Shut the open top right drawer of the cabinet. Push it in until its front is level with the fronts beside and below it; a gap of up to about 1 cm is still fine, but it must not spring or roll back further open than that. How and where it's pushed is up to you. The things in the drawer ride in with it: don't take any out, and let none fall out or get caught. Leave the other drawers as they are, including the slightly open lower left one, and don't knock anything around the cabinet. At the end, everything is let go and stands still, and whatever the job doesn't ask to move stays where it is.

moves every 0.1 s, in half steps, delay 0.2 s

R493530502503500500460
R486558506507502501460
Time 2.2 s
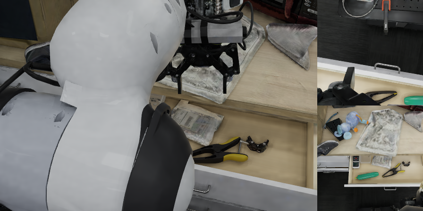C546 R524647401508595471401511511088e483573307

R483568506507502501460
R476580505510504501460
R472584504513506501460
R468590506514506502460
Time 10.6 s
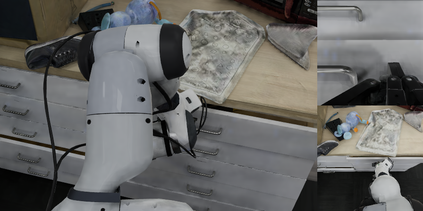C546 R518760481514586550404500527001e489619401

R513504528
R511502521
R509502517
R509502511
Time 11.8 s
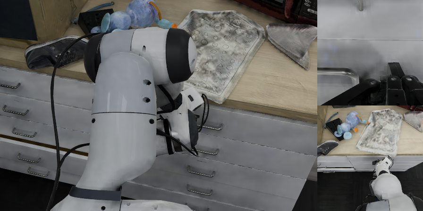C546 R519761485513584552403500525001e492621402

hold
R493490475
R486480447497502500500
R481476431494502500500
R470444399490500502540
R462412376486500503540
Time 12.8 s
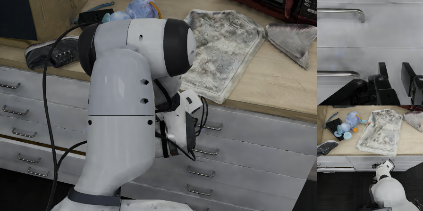C546 R517754475513586549403500526026e491611397

R478420426490498502540
R480456439493498502539
R483484447493498502530
R485496457493498502520
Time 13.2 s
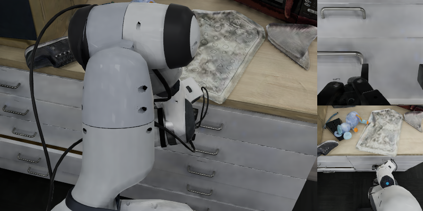C546 R516740469512588546404500526063e491598388

R487498464494498500512
R490494472
R492490482
R494490492
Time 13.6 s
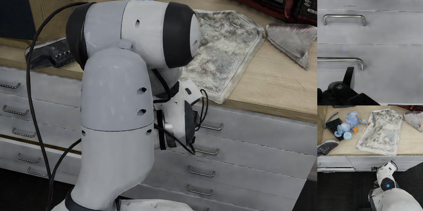C546 R515740465512589544403500525088e491596385

R497494497
hold
hold
R502504504
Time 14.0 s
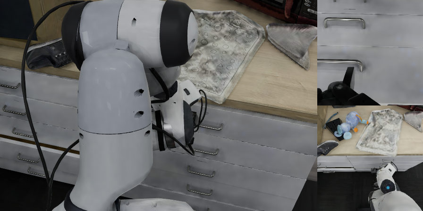C546 R514739463512589544403500525088e490594384

R502504504
R500504506
R500504506
R500504506
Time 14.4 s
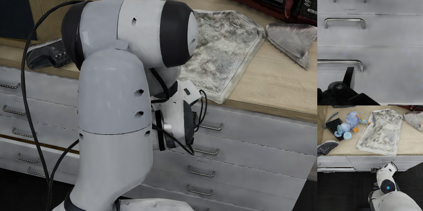C546 R514738463512589544403500526088e490594384

R500504506
R500504506
R500504506
R502504504
R500504503
R500504503
R499504501
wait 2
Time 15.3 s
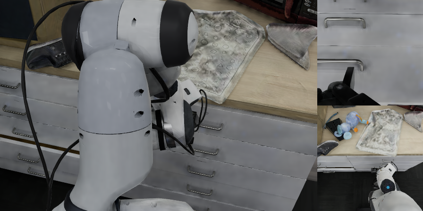C546 R514739463512589544403500526088e490594384

hold
hold
hold
hold
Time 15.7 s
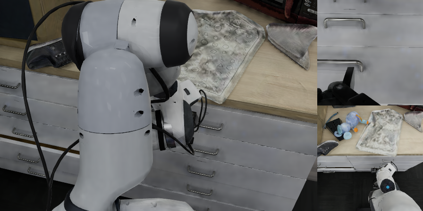C546 R514739463512589544403500526088e490594384

done
